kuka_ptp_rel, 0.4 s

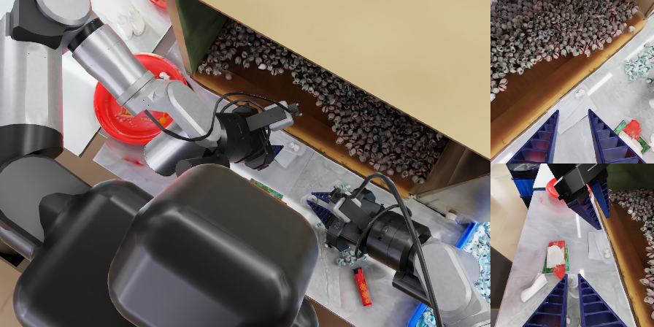R joints -26 -74 47 -117 66 -38 16, 260 -90 118, 2 82 -57, 100 -2 -1, 16. L joints -73 57 -96 -134 15 60 7, 330 35 99, 51 -39 -77, -61 -79 0, 41. Camera 87 -45 1139, 15 10 -98, 54 -84 0

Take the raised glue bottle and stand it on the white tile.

R: PTP_REL {A1 -14.39, A2 16.48, A3 12.61, A4 -2.82, A5 32.71, A6 3.94, A7 37.12}
R: GRIP(9.5)
L: PTP_REL {A1 20.72, A2 24.93, A3 3.41, A4 -2.22, A5 -33.03, A6 -37.95, A7 5.97}
L: GRIP(42.2)
